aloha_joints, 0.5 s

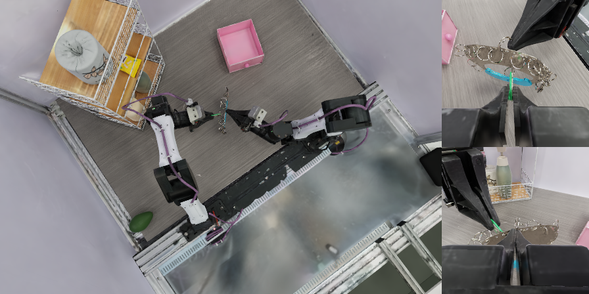R joints 63 94 24 80 39 -6, 274 -13 164, 91 40 12, 40 -92 0, 2. L joints -16 119 92 -76 75 103, 306 51 142, -34 -91 -25, -94 35 1, 3. Camera 90 154 1181, 9 -6 -99, -58 -81 0
[-0.287, 2.070, 1.599, -1.334, 1.314, 1.800, 0.04, 1.093, 1.639, 0.412, 1.389, 0.673, -0.103, 0.03]

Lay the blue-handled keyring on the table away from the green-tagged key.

[-0.287, 2.070, 1.599, -1.334, 1.314, 1.800, 0.00, 1.093, 1.639, 0.412, 1.389, 0.673, -0.103, 0.00]
